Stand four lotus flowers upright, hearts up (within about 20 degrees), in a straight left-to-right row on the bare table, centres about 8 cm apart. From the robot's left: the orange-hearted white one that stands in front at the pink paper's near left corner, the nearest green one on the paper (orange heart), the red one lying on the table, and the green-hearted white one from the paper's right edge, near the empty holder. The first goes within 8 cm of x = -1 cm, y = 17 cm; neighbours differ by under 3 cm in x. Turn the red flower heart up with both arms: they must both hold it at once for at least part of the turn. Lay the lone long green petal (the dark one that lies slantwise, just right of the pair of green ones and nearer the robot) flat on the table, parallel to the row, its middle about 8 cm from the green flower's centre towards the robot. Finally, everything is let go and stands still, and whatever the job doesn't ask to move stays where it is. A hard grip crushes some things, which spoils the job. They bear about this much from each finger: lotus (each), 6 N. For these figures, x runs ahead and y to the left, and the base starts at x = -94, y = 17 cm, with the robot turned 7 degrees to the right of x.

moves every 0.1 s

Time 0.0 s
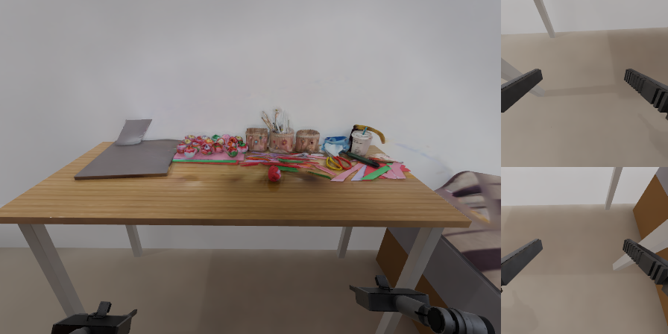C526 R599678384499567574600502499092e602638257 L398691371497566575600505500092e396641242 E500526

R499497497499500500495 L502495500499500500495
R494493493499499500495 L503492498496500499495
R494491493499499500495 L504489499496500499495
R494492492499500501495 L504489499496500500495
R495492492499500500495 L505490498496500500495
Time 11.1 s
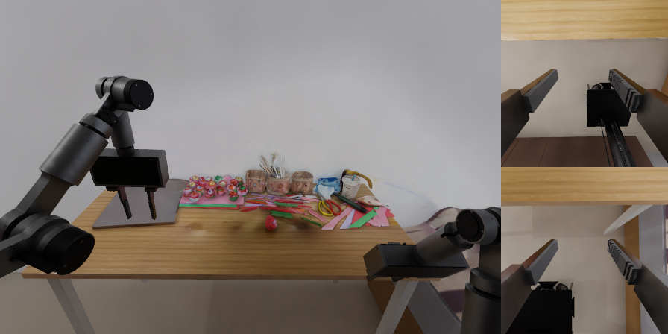C527 R585630354501590543600500498057e594621291 L432600375500600501600500498057e418564321 E500526

B505499499
B510499499
B514498500
B518498500
B518497500
B519497500
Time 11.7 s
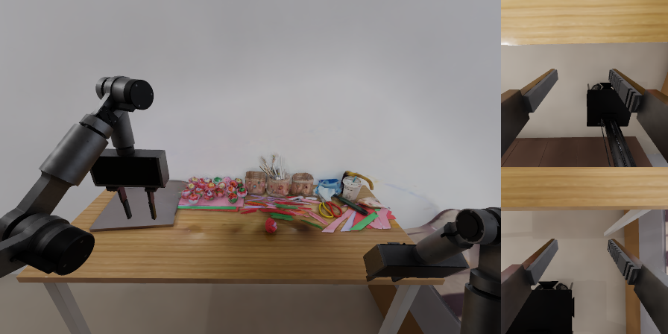C527 R585629357500590543600500499057e594620294 L431599377500600501600500499057e418562322 E500526

B519497500
B519497500
B518498500
B518498500
B518498500
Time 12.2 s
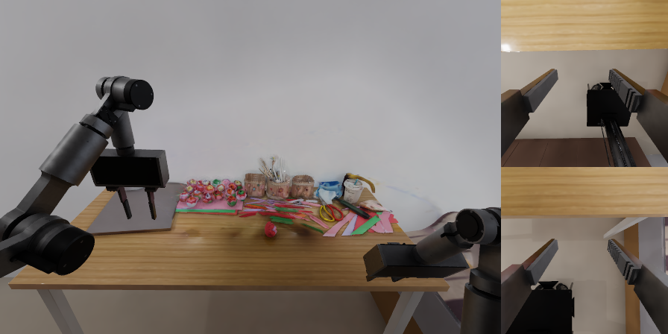C527 R587632353501590543600500498057e596623291 L434602376500600501600500498057e420565322 E500526

B518497500
B519497500
B519497500
B519497500
B519497500
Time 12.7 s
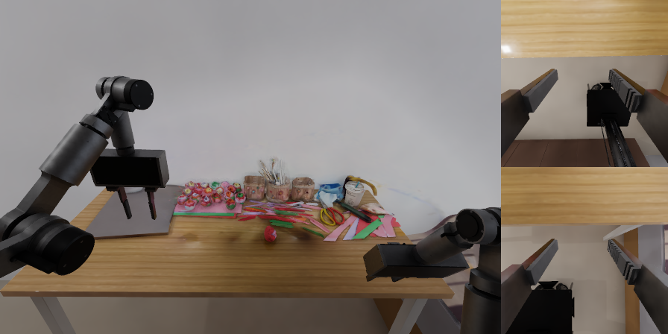C527 R585630354501590543600500498057e594621292 L431600376500600501600500498057e418564321 E500526

B518497500
B518498500
B518498500
B518498501
B519497501
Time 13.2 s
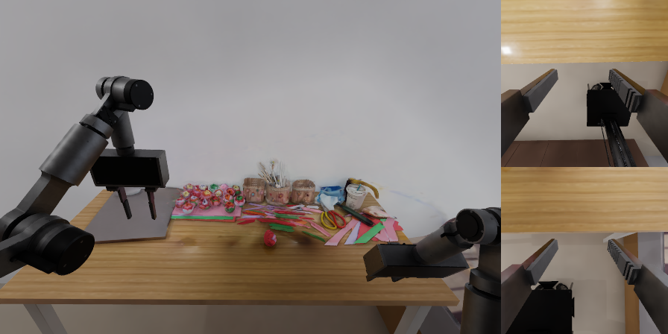C526 R584630355501590543600500499057e593620293 L431599376500600501600500499057e417563322 E500526

B519497500
B519497500
B519497500
B518497500
B518497500
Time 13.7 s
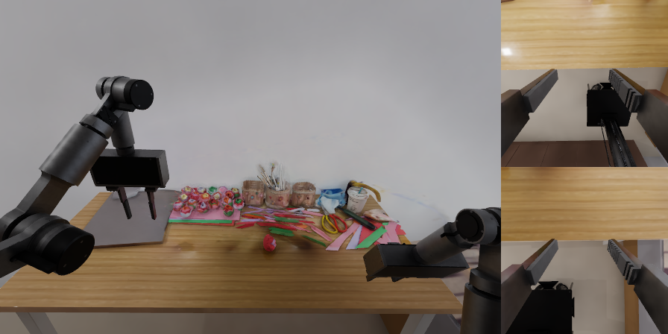C526 R585628354500590543600500499057e595619291 L432598374500600501600500499057e418562319 E500526

B518498500
B518498500
B519498500
B519497500
B519497500
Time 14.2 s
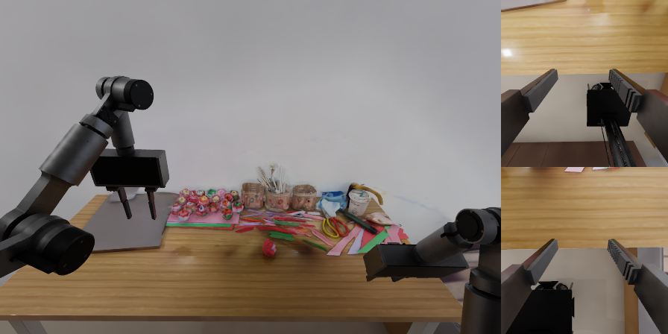C526 R584631357500590543600500499057e593622294 L431601377500600501600500499057e417564323 E500526

B518497500
B518497500
B518498500
B518498500
B519498500
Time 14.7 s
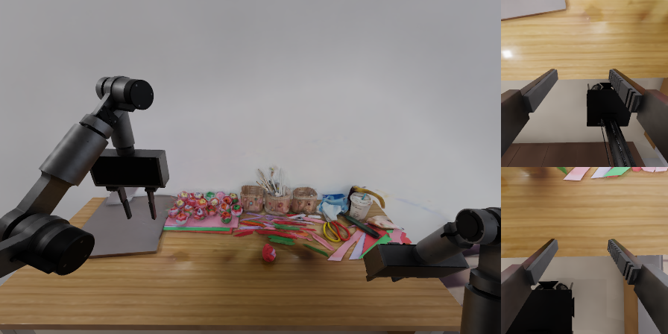C526 R582631355500590543600500499057e592621292 L428600375500600501600500499057e415564320 E500526

B519497500
B519497501
B519497501
B518497500
B518497500
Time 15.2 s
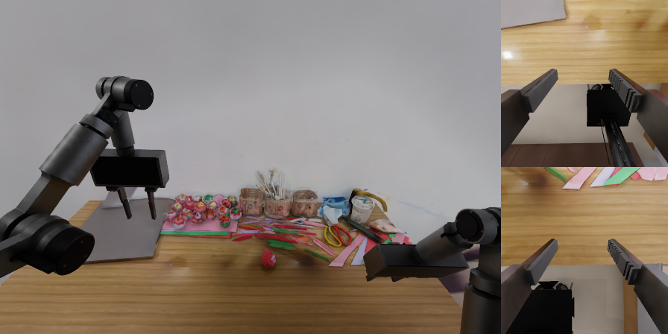C527 R583633352501590543600500498057e592624290 L430603374500600501600500498057e416566320 E500526

B518497500
B518498500
B519498500
B519498500
B519497500
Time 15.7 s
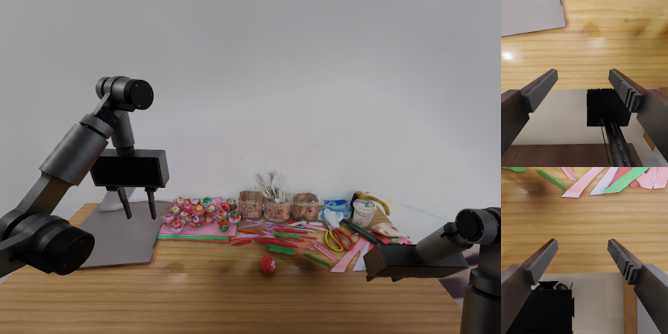C526 R587628354501590543600500499057e596618292 L434598375500600501600500499057e420561321 E500526

B519497500
B518497500
B518497500
B518497500
B518497500
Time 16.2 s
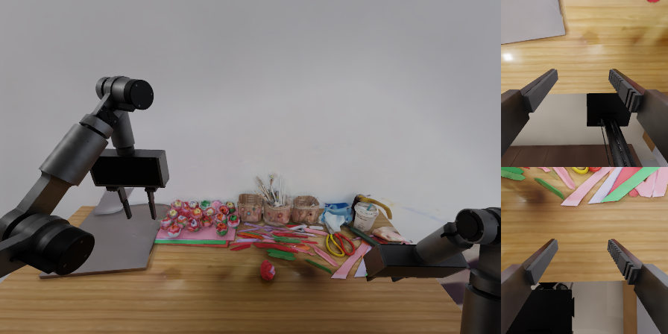C526 R587630356500590543600500499057e597621293 L434600376500600501600500499057e421563321 E500526

B519498500
B519498500
B519498500
B519497500
B518497500
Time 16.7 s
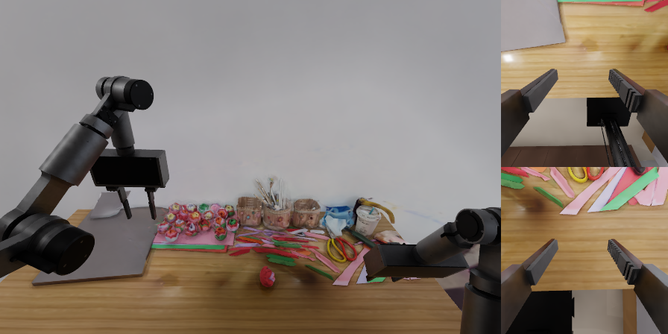C527 R585630355500590543600500500057e596621292 L432600373500600501600500500057e419564319 E500526

B518497500
B518497500
B518497500
B519497500
B519498500
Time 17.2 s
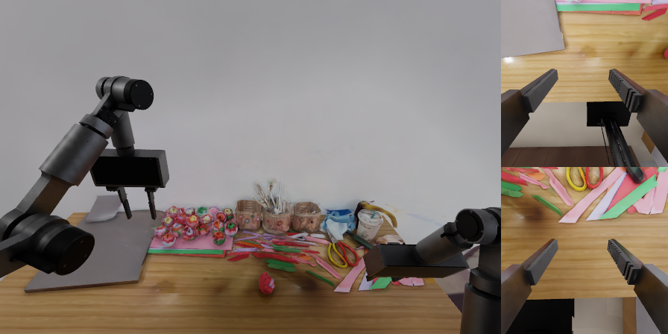C526 R583627354501590543600500498057e592618291 L430597375500600501600500498057e416561321 E500526

B519498500
B518498500
B518497500
B518497500
B519497500
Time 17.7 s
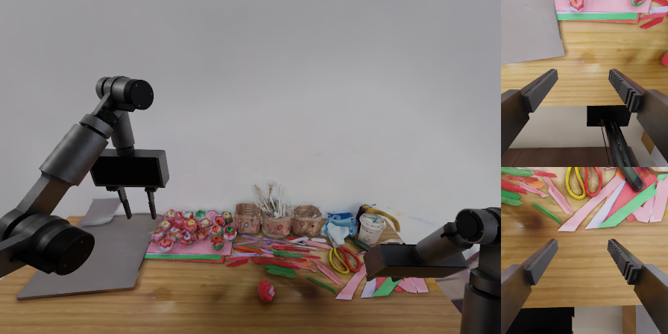C527 R581631355500590543600500499057e590622292 L427601375500600501600500499057e414565320 E500526

B519497500
B519497500
B518498500
B518498500
B518498500
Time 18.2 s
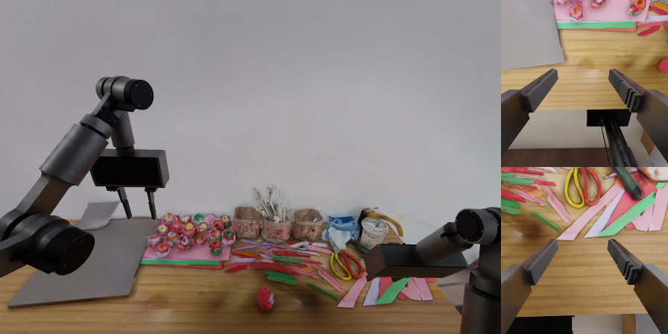C526 R584630353501590543600500498057e593621291 L430600375500600501600500498057e417564321 E500526

B518497500
B519497500
B519497500
B519497500
B519497501
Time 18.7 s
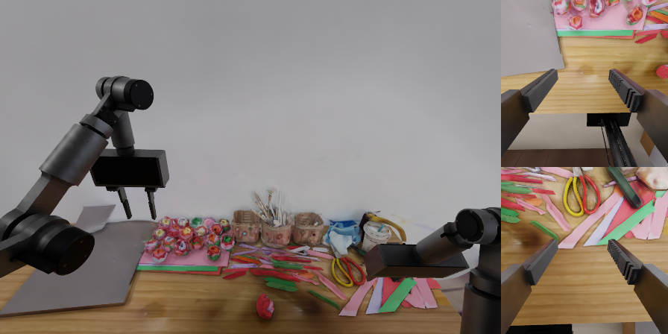C527 R583628357500590543600500499057e593619294 L430598377500600501600500499057e417562323 E500526

B518497500
B518498500
B518498500
B518498500
B519497500
